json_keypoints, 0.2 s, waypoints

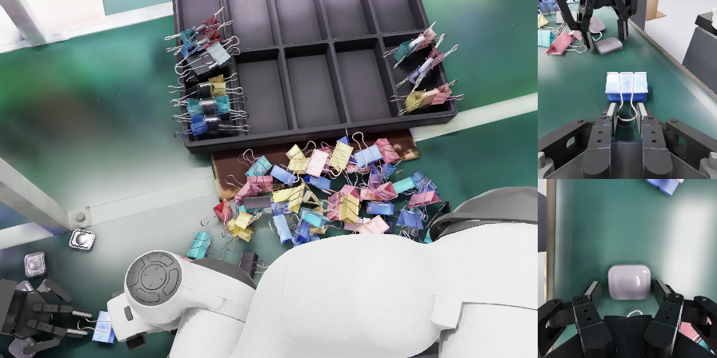R 295 227 18, -1 9 -100, 99 13 0, 60. L 331 405 23, -33 -75 -58, -91 41 -2, 22. Camera 158 89 936, 36 -10 -93, -27 -96 0
{"right": {"points": [296.0, 216.2, 137.8, 254.8, 222.0, 18.3, 334.2, 232.7, 18.3]}, "left": {"points": [370.2, 494.1, 92.7, 311.8, 413.3, 22.6, 350.4, 396.0, 23.3]}}

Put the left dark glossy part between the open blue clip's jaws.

{"right": {"points": [296.0, 216.2, 137.8, 274.5, 224.6, 18.3, 314.5, 230.0, 18.3]}, "left": {"points": [371.2, 493.4, 67.7, 323.6, 411.9, -7.1, 341.8, 403.5, -6.8]}}
